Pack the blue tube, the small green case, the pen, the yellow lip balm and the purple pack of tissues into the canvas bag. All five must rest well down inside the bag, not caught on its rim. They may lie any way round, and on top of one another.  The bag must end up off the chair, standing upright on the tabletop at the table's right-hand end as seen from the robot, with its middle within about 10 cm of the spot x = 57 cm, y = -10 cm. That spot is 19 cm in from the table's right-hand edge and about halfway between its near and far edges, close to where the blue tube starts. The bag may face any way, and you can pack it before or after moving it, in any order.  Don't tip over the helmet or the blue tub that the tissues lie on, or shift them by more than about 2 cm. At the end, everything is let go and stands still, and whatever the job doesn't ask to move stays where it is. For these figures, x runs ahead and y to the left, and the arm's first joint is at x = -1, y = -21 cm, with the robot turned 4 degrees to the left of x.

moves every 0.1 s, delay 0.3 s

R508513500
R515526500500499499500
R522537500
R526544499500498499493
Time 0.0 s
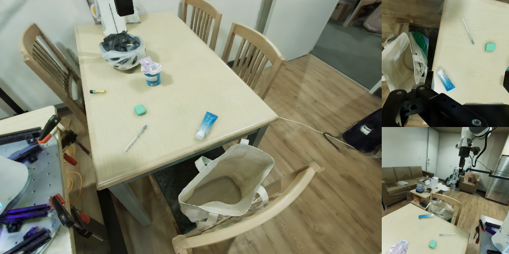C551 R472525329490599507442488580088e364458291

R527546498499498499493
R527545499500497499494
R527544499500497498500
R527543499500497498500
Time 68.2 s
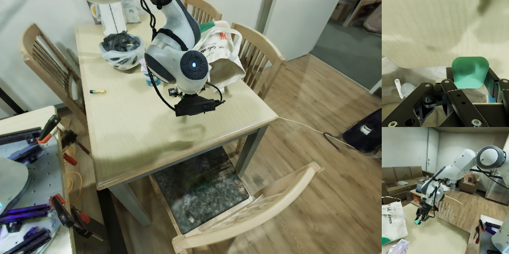C551 R499631402492578562402504483043e431495333

R548492525509511504490
R548492525509511504490
R545492532511509502490
R543492538513507501490
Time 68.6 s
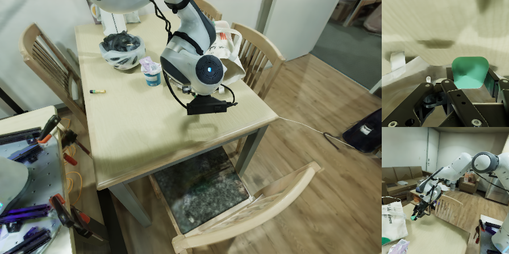C551 R512630405497575566400503492043e435501332

R537492540514506500490
R527493547517501496490
R518493552520496492490
R509494557521494492490
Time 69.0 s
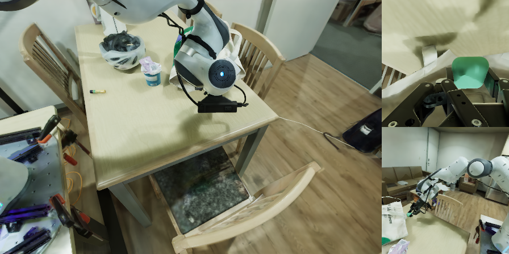C551 R526629412504569572400504502043e439510333

R505496559520495493490
R503496551516496495490
R502495552515498496490
R500494552515498497490
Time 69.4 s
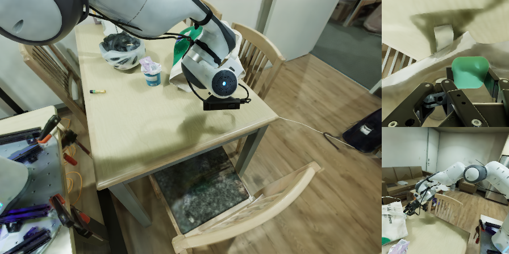C551 R529630423506559581400509500043e442518333

R500493548514499498490
R499494545513499498490
R499494541512499498490
R499494538511499498490
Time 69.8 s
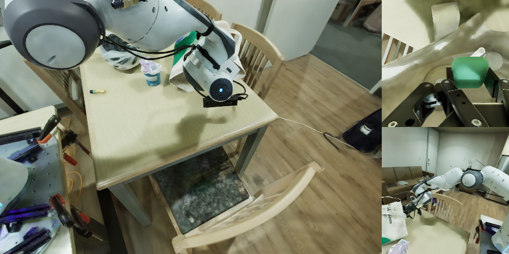C551 R529631436506547588401513500043e443529335

R499493530509499498490
R499492527508498498490
R499491525508498498490
R498490524508498498490
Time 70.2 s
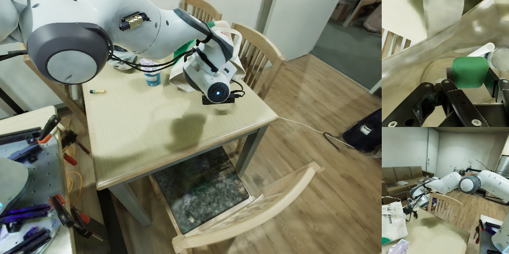C551 R529632443507542591401513501043e443536337

R497491524507499499490
R496491524507499499490
R495491524507499499490
R495491523507498499490
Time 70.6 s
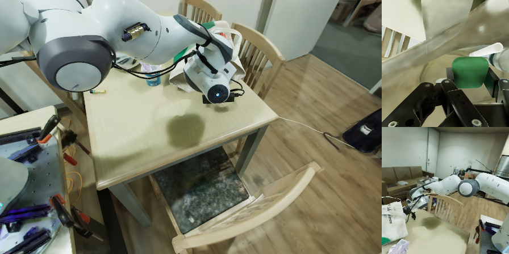C551 R530633447507538592401514501043e442541338

R495491520506498499490
R496490516505498499490
R496490514504499499490
R496489513504499499520
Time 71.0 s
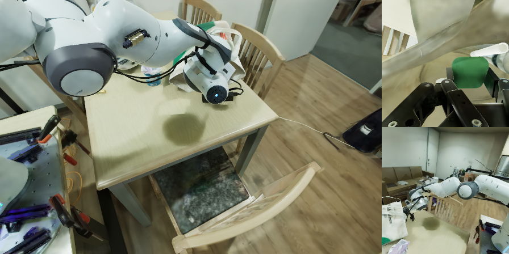C551 R530633451507535593401515502043e442545340

R495489513504498499520
R495489513504498499520
R495492511503498499514
R496496506501499500505
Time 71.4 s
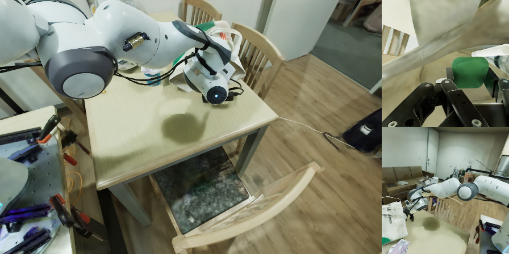C551 R530633451507534594401515502046e441546340

R498500502
hold
R501501498
R501501498
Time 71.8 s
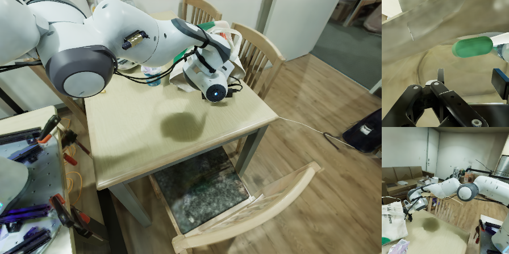C551 R529630454506532595401515502063e441546341

hold
hold
hold
hold
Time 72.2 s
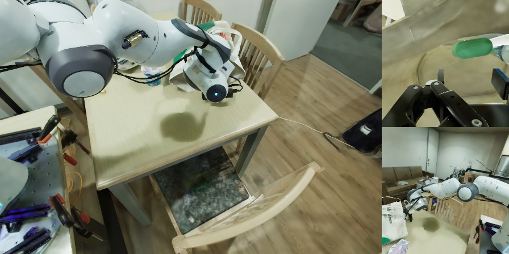C551 R529630454506532595401516501063e441546341

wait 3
R500498485498501502500
R501497470496501503500
R501495456494502504500
R499492447493502505500
R495488443492501506500
R490487442491501506500
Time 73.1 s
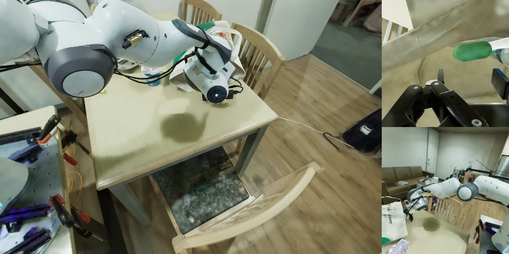C551 R530632450507534594401514502063e442544339

R484486443488500507500
R479486444485501508500
R476486444483500508500
R470486446480501509500
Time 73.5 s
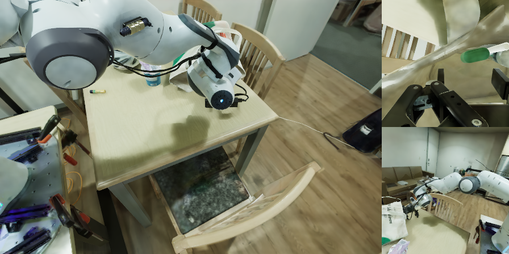C551 R534631436509539592401511505063e444535334

R465486446477501509500
R454487454480495505500
R445487462485488500500
R437489471489484498500
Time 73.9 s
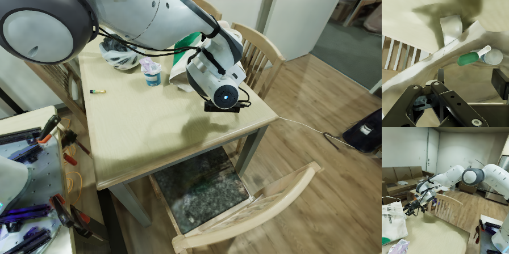C551 R532628422507551586400503506063e444521331

R433492477491481497500
R431492481493480496500
R431491483494479496500
R432490484494479495500
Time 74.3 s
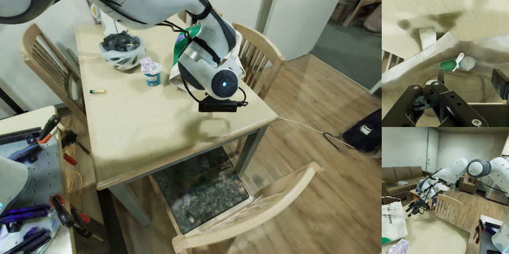C551 R522625414499562579400502498063e440508330

R433489484494479495500
R433488484495478495495
R433488484495478495495
R434488483495478494500
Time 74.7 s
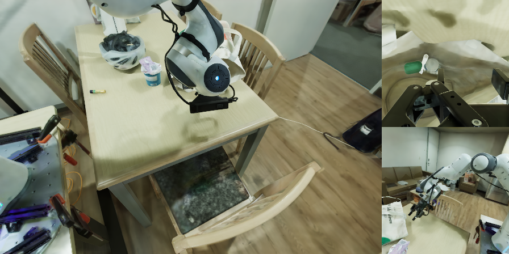C551 R506625411488566575402504481063e436500329

R435488483495478494500
R435487483496478494500
R435487483496478494500
R435487482496478494500
